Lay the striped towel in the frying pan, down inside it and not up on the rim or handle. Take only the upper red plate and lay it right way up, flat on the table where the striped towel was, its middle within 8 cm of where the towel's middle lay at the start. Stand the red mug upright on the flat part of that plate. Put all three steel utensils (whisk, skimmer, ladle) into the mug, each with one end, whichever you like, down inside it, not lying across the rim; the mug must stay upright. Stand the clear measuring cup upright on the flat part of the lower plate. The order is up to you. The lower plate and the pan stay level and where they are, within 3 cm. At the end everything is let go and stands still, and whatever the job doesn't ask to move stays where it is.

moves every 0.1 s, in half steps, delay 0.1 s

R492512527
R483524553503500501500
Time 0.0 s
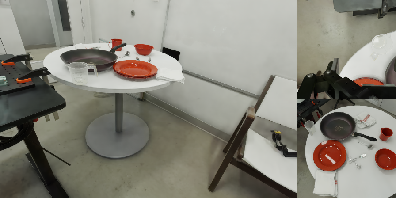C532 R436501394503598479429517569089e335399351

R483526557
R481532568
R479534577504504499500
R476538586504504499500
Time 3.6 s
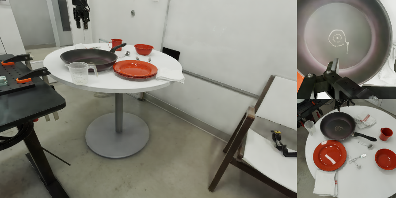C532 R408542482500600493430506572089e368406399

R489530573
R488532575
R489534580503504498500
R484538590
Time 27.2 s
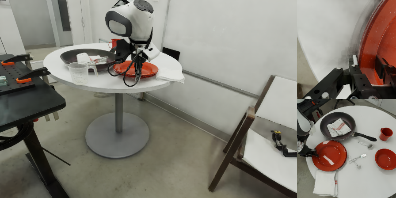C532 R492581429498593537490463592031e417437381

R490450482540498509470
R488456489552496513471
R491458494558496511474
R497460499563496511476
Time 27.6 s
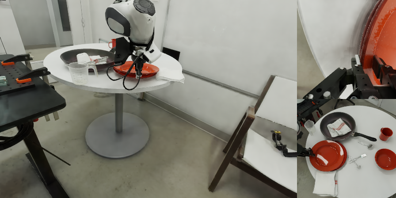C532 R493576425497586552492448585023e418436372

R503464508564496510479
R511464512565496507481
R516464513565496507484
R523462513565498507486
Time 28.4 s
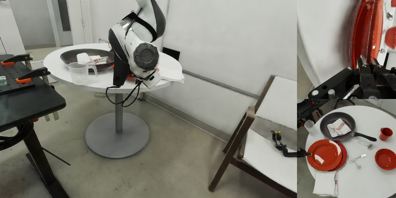C532 R492572423491548587497412548005e423449348

R540412499532498500495
R529418504526496499495
R519430507522496500495
R513440508518496502495
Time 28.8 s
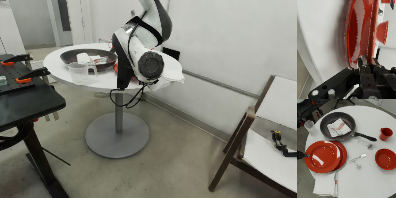C532 R497569421492542591496409541005e423453345

R508444509518496502495
R508446509517496503495
R507446507517496503495
R506452506514496503495
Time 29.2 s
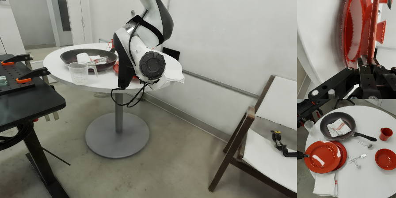C532 R498567422492540592496408539005e423453345

R502466503511498502495
R496480505507498503495
R493492504
R494500506
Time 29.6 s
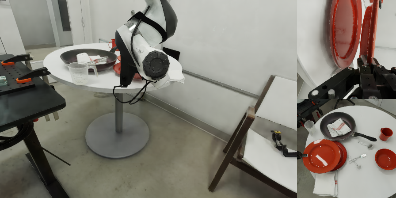C532 R499561422491534593496406534005e423453343

R496502505
R497504502
R497504499
hold
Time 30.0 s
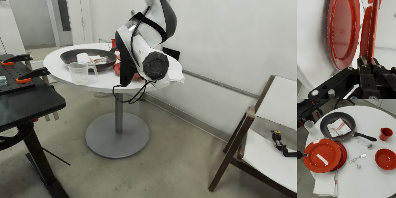C532 R498561422491534594496406533005e423453343

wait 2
R482488520497492499495
R465474541496486501495
R462472545496486501495
R454462553493484500495
R445456554492482498495
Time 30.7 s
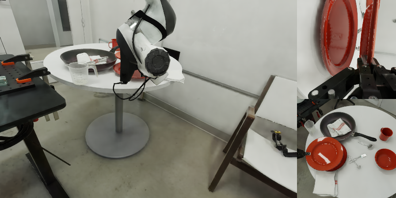C532 R496559428486533593495406533005e423452345

R437450557492480498495
R447458540492484498495
R446458541492484498495
R443456544492484498495
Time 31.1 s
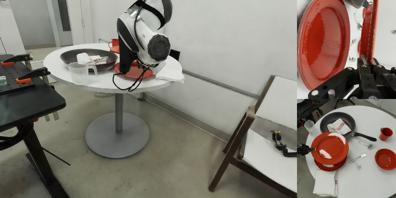C532 R489554437478535591491406534005e422447349

R435452551492482498495
R446460539492486498495
R446462541492484498495
R443464544492482498495
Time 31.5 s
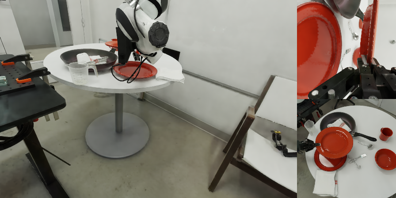C532 R483548445471537588488407535005e421442354

R436462552492478498495
R447468540493484497495
R446472546493482497495
R443474548492480496495
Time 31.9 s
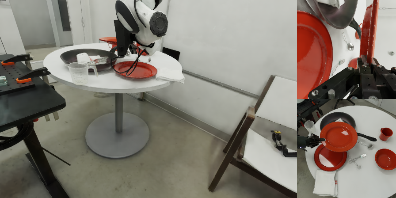C532 R475544454463538585484408535005e420439358

R436474555492478496495
R449478542493482497495
R448482545492480496495
R446484549492478496495
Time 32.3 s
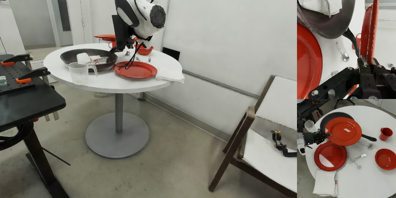C532 R468542462455540580479409535005e419437363

R440486557494476494495
R456486546495482496495
R457488551495480496495
R456488553495478496495
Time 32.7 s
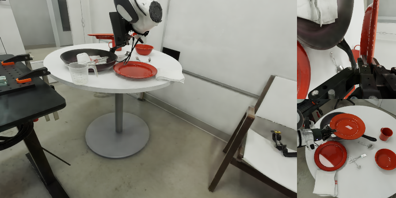C532 R459541471447543573474410534005e418436369

R450488562497476495495
R464490551497482495495
R462492555497480495495
R460494558498478497495
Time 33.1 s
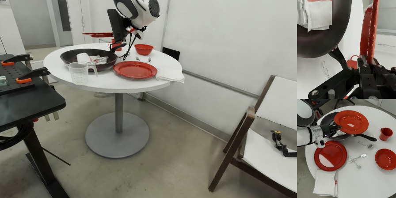C532 R451540479440545566469411533005e418436375

R454494567498476497495
R468498556499482498495
R465498560498480497495
R463498563499478498495
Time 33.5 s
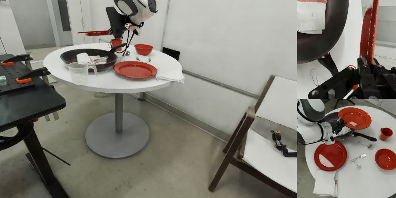C532 R444539488434548558463412531005e418438381

R456496571498476497495
R468498560499482498495
R466498564499482498495
R463498566499480498495
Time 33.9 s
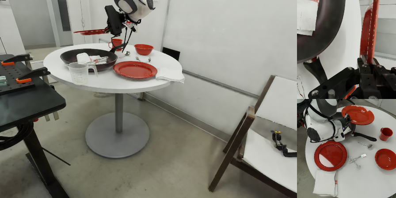C532 R436539497428550549459413528005e417440388

R457498572501476497495
R468498560501482497495
R466504564501482497495
R463508566498482497495
